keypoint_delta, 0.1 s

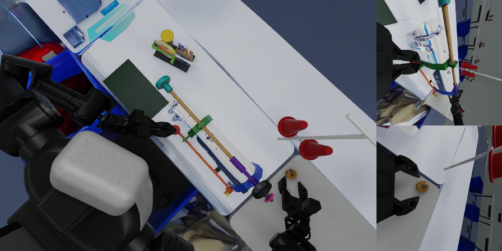R 477 1069 -178, 27 71 65, 93 0 -38, 66. L -62 939 43, 86 50 -7, 4 -22 -97, 0. Camera 1104, 0 100 7, 100 0 0

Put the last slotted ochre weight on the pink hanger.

R503508508495500502504501498 L500500500
